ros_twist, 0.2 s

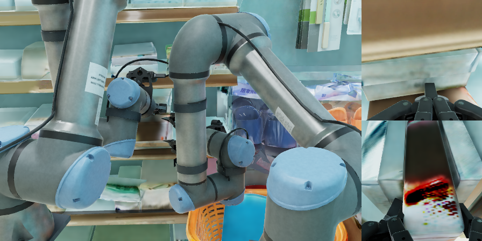R 500 83 919, 56 82 -8, -10 -3 -99, 63. L 518 131 969, 88 3 -47, 5 -100 3, 0. Camera -553 -192 1367, 91 19 -36, 21 -98 0

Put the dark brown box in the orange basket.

right_twist: {linear: {x: -0.056, y: -0.015, z: 0.011}, angular: {x: 0.00, y: 0.00, z: 0.00}}
right_gripper: {position: 0.040}
left_twist: {linear: {x: 0.003, y: 0.001, z: 0.012}, angular: {x: 0.00, y: 0.00, z: 0.00}}
left_gripper: {position: 0.000}
